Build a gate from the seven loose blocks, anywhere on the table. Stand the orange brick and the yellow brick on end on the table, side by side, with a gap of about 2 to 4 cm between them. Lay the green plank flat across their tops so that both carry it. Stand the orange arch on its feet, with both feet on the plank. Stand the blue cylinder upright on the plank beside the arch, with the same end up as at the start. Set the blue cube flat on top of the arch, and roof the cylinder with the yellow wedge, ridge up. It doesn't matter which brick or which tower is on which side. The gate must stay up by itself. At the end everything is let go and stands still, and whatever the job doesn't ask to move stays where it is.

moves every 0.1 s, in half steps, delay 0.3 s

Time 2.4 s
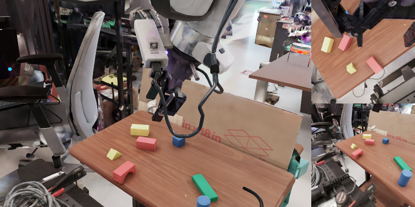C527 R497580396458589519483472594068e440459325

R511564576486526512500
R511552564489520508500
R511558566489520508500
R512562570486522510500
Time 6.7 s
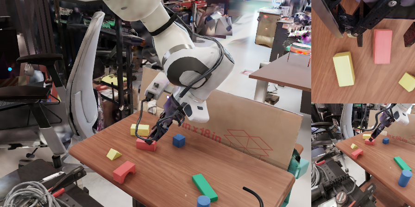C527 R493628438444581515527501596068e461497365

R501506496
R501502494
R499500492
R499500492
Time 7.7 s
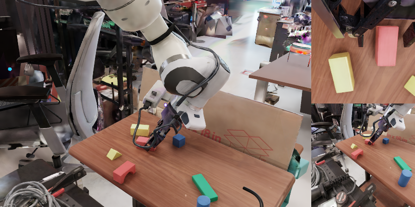C527 R492633438445582515528501596056e461500367

R496492497502498500462
R498468498502500500470
R500448500500500500471
R500424498495500493471
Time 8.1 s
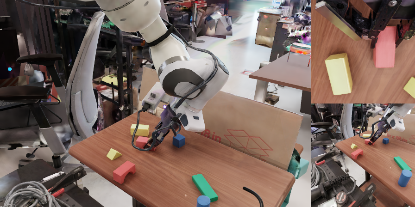C527 R492633437445582515528501596029e461499366

R499406496490502486490
R502416488479504475490
R507432483471506465490
R517458478468508459490
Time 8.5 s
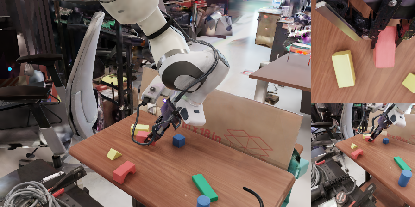C527 R493626438447583517528499596029e458494365

R528478474466510455490
R541492470466510453490
R551498467467512451490
R557498470469512451490
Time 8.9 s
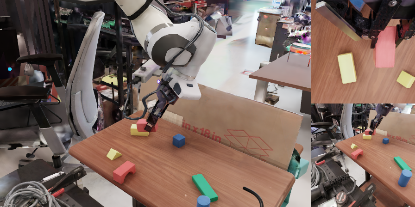C527 R494616437463593507531505595029e449486364

R559498472469512451490
R560496474471512451490
R562496477471512449490
R564498479473510448490
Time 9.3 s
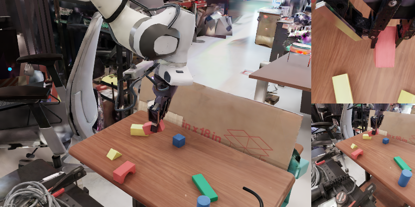C527 R500616433486599494537511592029e441483366

R565502481474510446490
R567504483474510446490
R569504484474510444490
R573502486474508442490
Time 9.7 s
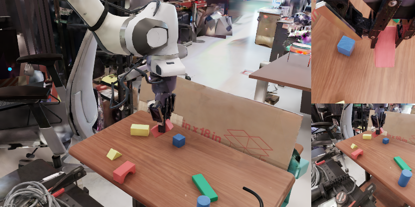C527 R507614430508598483544512589029e433484369

R574500489474508442490
R574496493474506440490
R576494495476506440490
R577490501477504438490
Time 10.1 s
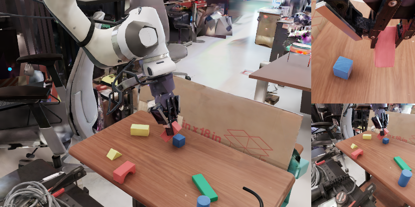C527 R513615425529591471552511585029e424489374

R578490505477504436490
R578494507477502438490
R574498509477502438490
R559512513481500453490
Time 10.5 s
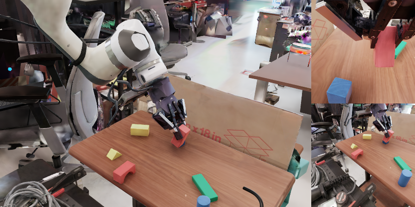C527 R520615421549578460557506582029e416498380

R544520518485498465490
R531520523489498476490
R525516524492498483490
R521510523494498487490
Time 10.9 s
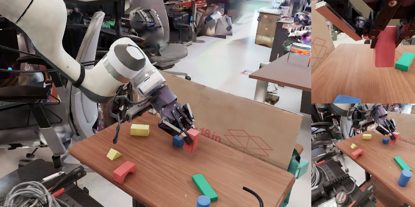C527 R527618419562564455559500581029e410509384

R519508525496498489490
R517510523495498491490
R517512523495498491490
R517516523495498491490
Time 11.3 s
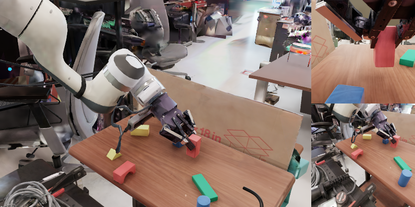C527 R528621419565561454559499581029e409515386

R515514522495500491490
R515512524497500493490
R513508524497500493490
R513506522
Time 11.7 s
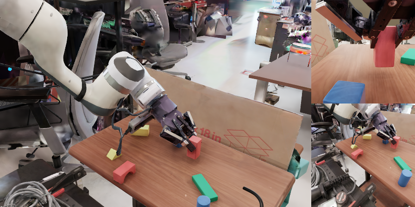C527 R529623419566559453559498581029e409517386

R511504522
R511504522
R509504522
R505502521
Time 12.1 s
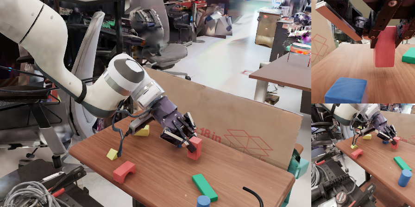C527 R529623419566559453559498581029e409518387

R501500518
R498498514
R497496508
R498496502
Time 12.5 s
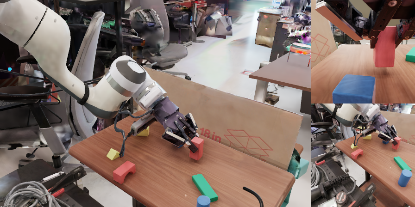C527 R531624421567557452559498581029e410520387

hold
R499500496
R499500496
R499500496
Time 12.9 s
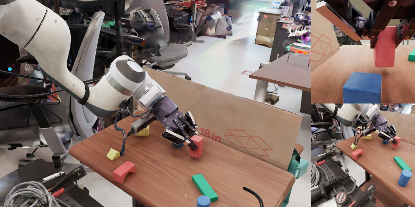C527 R531624422568556452559498581029e411521387

R499500496
R496500497
R496500497
R496500497
R496500497
R497504495
R497508492
R495514491500500502490
R497516492
R497518492
R501514496
R502510498
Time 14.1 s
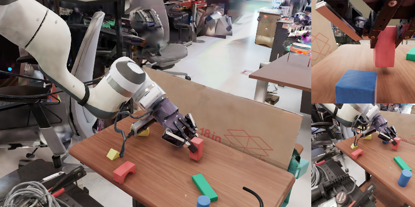C527 R530625420567556452559499581029e411521387

R506506503
R506506503
R508504503
R508504503
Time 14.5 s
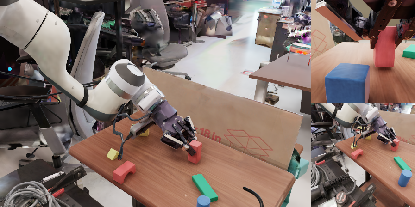C527 R529627419566557451560500580029e411521387

R507504505
R506504503
R504504503
hold
hold
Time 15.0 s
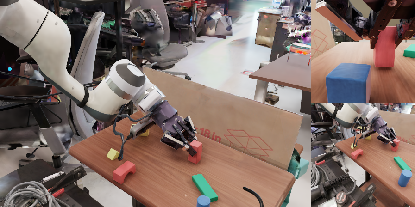C527 R530627420567557452559499581029e411521387

hold
hold
hold
hold
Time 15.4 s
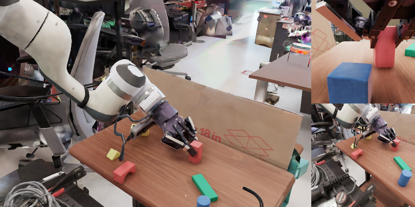C527 R530627420567557452559499581029e411522387

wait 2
R500498502500500502539
R500498502500500502539
R500498502500500502539
R500498502500500502531
R500476502500500502523
R500456502500500502514
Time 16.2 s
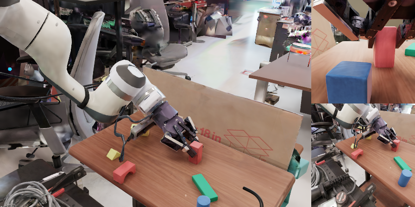C527 R530627420567557452559499581045e411522388

R484432512499496506506
R465414521501492510500
R437430531502488516500
R414452534501484520500
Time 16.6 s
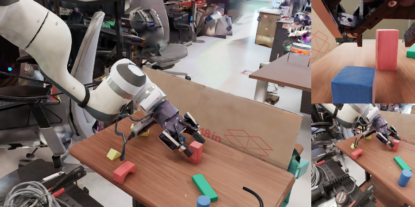C527 R531624421568557453558498581068e410520387

R404476535501482524500
R402492534501480524500
R404504537502478525500
R405506539502476525500
